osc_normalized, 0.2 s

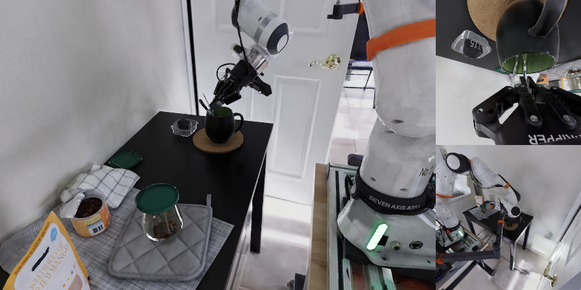R 467 -297 144, 56 55 -62, -70 72 1, 7. Camera 168 501 541, 29 -79 -54, -95 -32 -4

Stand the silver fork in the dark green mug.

[0.002, -0.003, -0.010, 0.000, 0.000, 0.000, 1.00]
